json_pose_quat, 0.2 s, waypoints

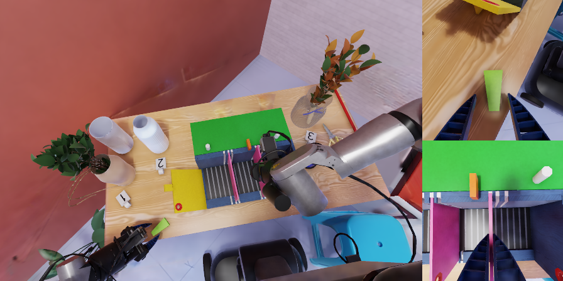R 350 -40 184, 42 -2 -91, -3 -100 1, 5. L 207 417 43, 32 -55 -77, -86 -50 0, 49. Camera 199 138 895, 37 -2 -93, -19 -98 -5
{"right": {"position": [0.350, -0.040, 0.184], "rotation": [0.006, 0.977, -0.016, 0.213], "gripper": 0.005}, "left": {"position": [0.207, 0.417, 0.043], "rotation": [0.167, 0.816, -0.469, 0.294], "gripper": 0.049}}

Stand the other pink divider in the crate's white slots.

{"right": {"position": [0.348, -0.040, 0.162], "rotation": [0.007, 0.978, -0.013, 0.209], "gripper": 0.000}, "left": {"rotation": [0.166, 0.816, -0.470, 0.293], "gripper": 0.050}}
